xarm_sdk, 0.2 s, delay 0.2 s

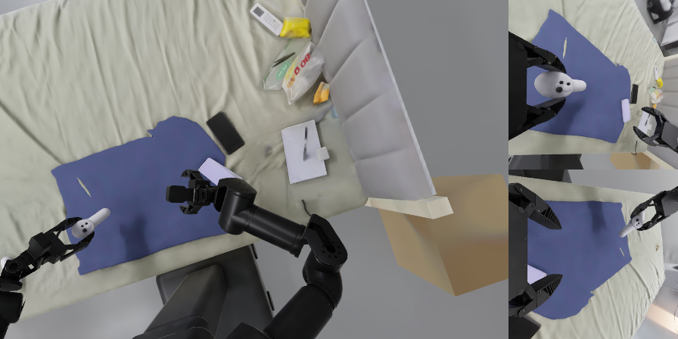R 393 -112 144, 23 59 -77, 93 -36 0, 94. L 378 238 144, 27 -57 -78, -91 -42 -1, 59. Camera 331 -357 1195, 5 -1 -100, -32 -95 0
right.set_servo_cartesian([393.1, -111.8, 144.1, 179.8, -39.3, 69.3])
right.set_gripper_position(850)
left.set_servo_cartesian([378.4, 237.8, 144.0, -179.4, -38.9, -65.5])
left.set_gripper_position(535)

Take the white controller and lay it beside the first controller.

right.set_servo_cartesian([376.3, -209.8, 127.1, 180.1, -39.8, 49.7])
right.set_gripper_position(849)
left.set_servo_cartesian([338.4, 347.1, 144.0, -180.2, -38.2, -40.2])
left.set_gripper_position(167)
